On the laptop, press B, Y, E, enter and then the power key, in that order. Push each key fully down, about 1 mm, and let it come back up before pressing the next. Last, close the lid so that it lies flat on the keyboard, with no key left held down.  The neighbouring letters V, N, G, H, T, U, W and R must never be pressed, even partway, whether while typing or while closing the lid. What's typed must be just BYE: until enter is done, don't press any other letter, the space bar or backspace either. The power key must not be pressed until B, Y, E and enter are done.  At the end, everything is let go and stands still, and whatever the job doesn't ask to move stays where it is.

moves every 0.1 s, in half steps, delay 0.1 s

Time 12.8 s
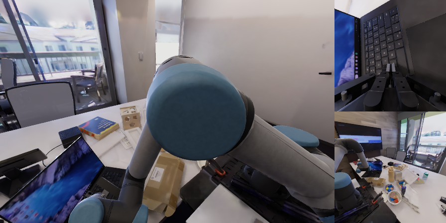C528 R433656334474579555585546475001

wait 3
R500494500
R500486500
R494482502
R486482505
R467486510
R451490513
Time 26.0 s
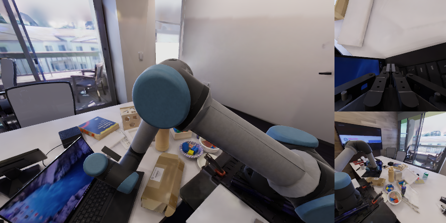C528 R421655372474579555585546475001

R500504500
R500504500
hold
R500504500
R502506500
R502506500
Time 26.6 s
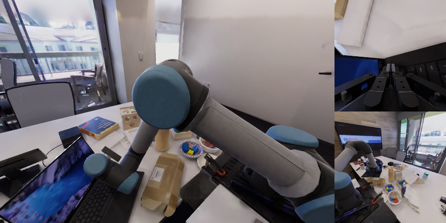C528 R422655372474579555585546475001

hold
R500504500
R500504500
hold
R500502500
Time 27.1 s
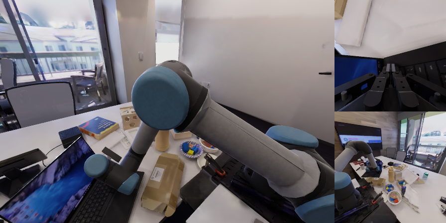C528 R422656372474579555585546475001

hold
R500504500
R500504500
R500500500
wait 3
R500492500
R500484500
R503456492498510504499
R505432484497518508499
R502386464493534513499
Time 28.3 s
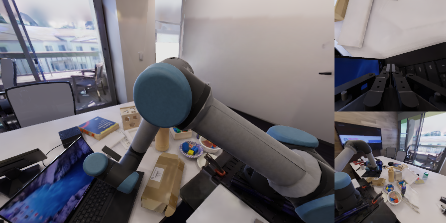C528 R422652372475579556584547472001

R496358448491544517499
R481340433487554521499
R471346430488558523499
R447354427488562525499
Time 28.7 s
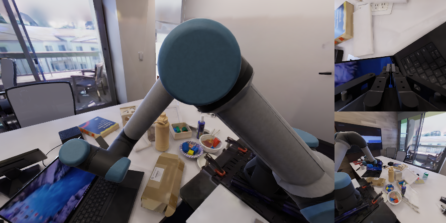C528 R421629362483581557567551447001

R433360426488564525499
R401382431488564525499
R383398434486564525499
R362438449488562525499
